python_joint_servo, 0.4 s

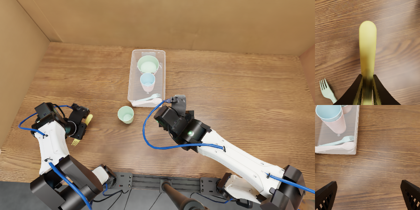R joints 54 85 65 -45 29 44, 273 -15 185, 64 5 -77, 8 -100 0, 89. L joints 43 79 49 -52 13 57, 207 390 98, 26 -7 -96, -27 -96 0, 14. Camera 29 50 862, 38 1 -92, 6 -100 1
right.servo_j([0.937, 1.480, 1.138, -0.784, 0.502, 0.764])
right.gripper.move(0.089)
left.servo_j([0.753, 1.373, 0.851, -0.910, 0.226, 1.003])
left.gripper.move(0.014)

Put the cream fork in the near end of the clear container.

right.gripper.move(0.090)
left.servo_j([0.157, 1.517, 1.218, -1.119, 0.104, 0.837])
left.gripper.move(0.000)
